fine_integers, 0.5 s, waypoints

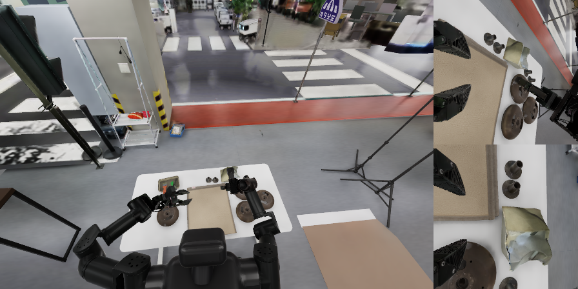R 588 -169 95, 47 6 -88, 9 -100 -3, 72. L 485 114 183, 41 -73 -54, -89 -45 -7, 45. Camera -67 -39 1278, 69 -4 -73, -5 -100 0
58826,-16929,9463,-30010,-1276,-7470,7191,48498,11380,18321,20382,-13063,11625,4538

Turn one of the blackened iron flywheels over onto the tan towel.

47720,-26054,10510,-31068,415,-2146,7178,45158,8439,18193,19086,-5013,7663,4596
